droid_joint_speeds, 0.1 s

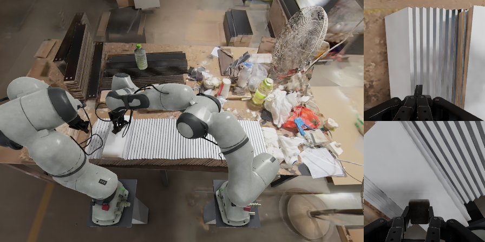R joints 42 52 19 -72 13 120 83, 353 335 238, -37 22 -90, -59 -80 4, 33. L joints -17 4 49 -148 -16 138 45, 341 520 220, -8 -23 -97, -1 -97 23, 0. Camera -191 -33 1255, 51 -1 -86, 0 -100 2

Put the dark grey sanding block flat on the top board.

[0.04, 0.10, -0.01, 0.03, 0.00, 0.06, -0.01, 1.00, 0.00, 0.00, 0.00, 0.00, 0.00, 0.00, 0.00, 1.00]
